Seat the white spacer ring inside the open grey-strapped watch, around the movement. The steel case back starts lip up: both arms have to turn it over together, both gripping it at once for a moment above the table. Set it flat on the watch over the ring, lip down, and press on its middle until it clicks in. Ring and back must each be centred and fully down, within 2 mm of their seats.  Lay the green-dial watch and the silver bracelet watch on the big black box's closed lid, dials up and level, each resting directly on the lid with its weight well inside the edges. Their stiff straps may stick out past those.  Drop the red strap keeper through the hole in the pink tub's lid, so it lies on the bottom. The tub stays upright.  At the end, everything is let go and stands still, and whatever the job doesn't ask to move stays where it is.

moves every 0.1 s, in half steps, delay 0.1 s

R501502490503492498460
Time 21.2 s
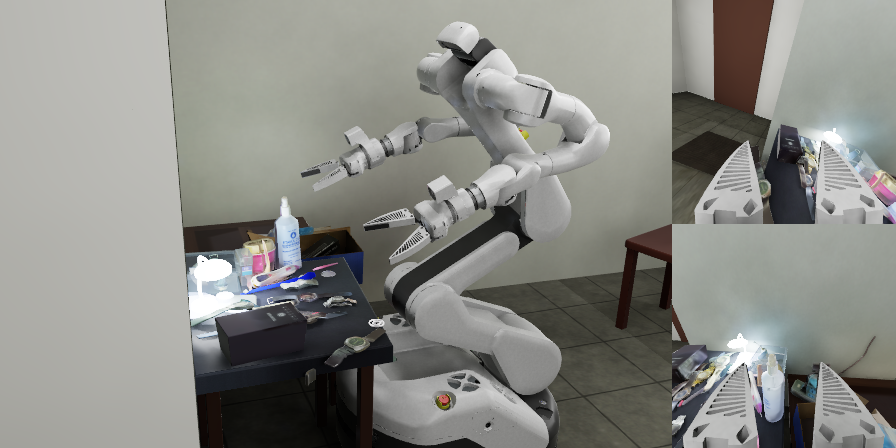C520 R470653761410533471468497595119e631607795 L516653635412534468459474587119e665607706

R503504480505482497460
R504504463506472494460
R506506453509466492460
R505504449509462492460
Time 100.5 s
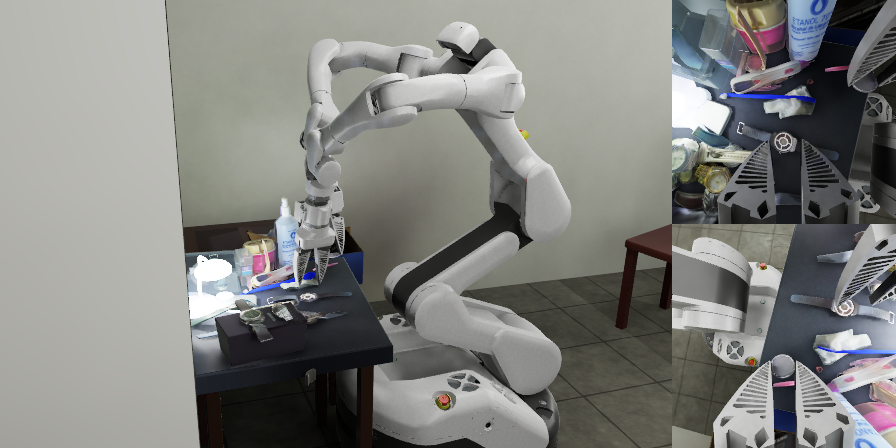C520 R491700740516598490410510458037e490577816 L473704697487598513589506546052e524559643

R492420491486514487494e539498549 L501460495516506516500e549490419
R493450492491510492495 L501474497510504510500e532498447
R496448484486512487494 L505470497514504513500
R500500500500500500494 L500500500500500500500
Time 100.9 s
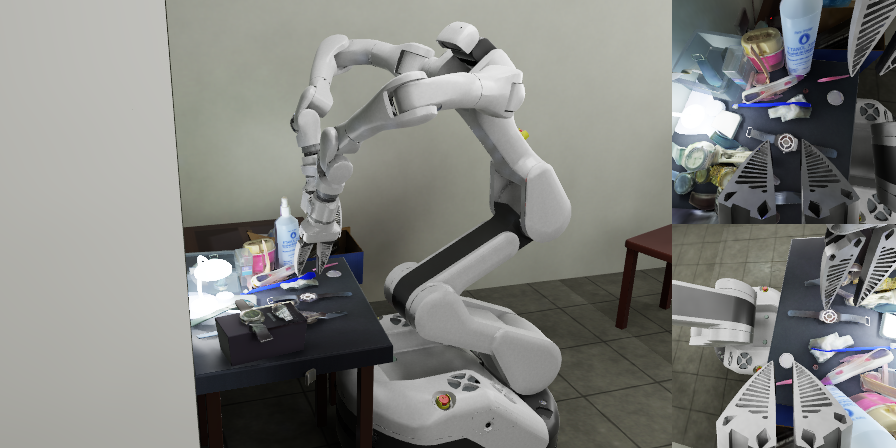C520 R491687739524595481408516464029e496575825 L473697697478595524590510542052e531557631

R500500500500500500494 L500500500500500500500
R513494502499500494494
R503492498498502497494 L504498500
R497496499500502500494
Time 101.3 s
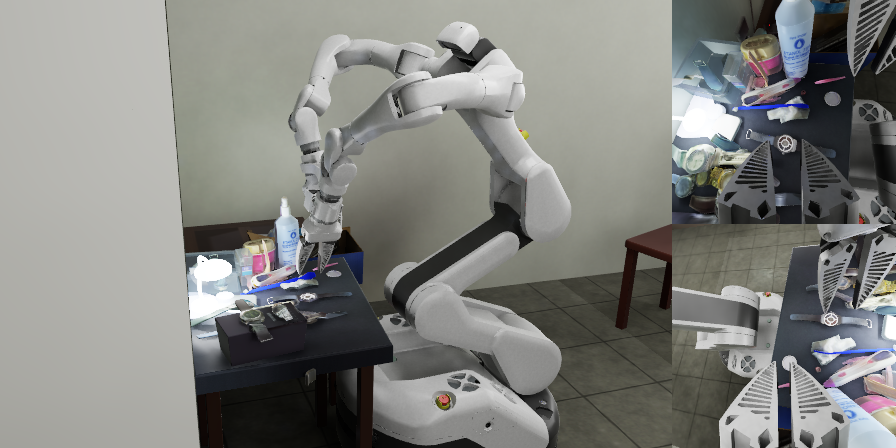C520 R492686738526594480408518464020e497575826 L473696697477594525590511541052e533557628

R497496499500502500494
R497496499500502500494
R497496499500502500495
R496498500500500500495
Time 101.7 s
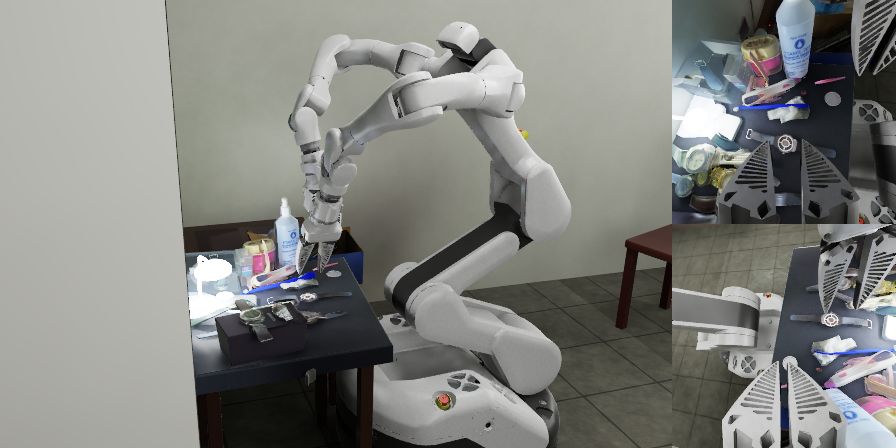C520 R492686738527594479408518464010e497575826 L473696697477594525590511541052e533557628

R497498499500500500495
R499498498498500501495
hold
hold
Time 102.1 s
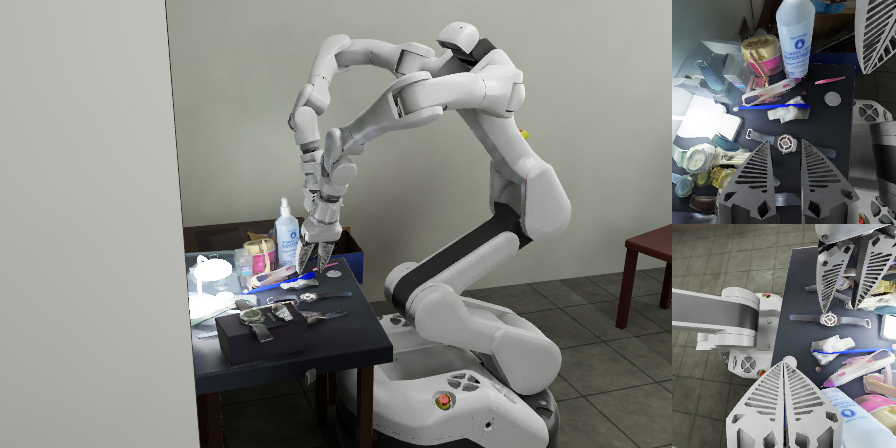C520 R492686738526594479408518465000e497575826 L473696697477594525590511541052e533557628

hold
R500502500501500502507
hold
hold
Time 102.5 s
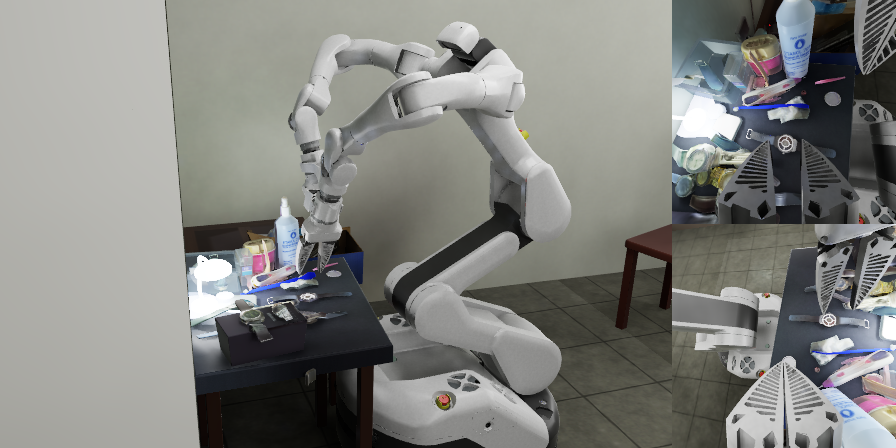C520 R492686738526594479408517465000e497575826 L473696697477594525590511541052e533557628

hold
hold
R501510502504506502540
R500518500507514505540
R504532502514522508531
